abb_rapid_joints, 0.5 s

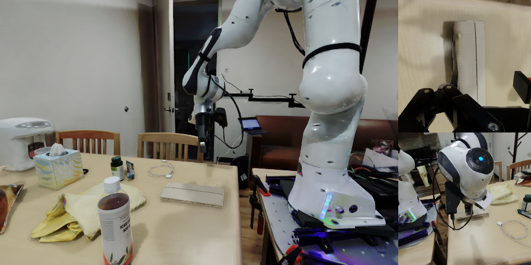R joints -41 12 3 -136 26 115 -52, 348 -154 145, -12 60 -80, 9 80 59, 70. Camera 272 507 390, 15 -96 -23, -99 -15 1
MoveAbsJ [-40.6,12.0,2.9,-135.6,25.7,115.5,-51.8], vmax, fine, tool0;
g_MoveTo 69.8;

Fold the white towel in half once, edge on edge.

Stop;
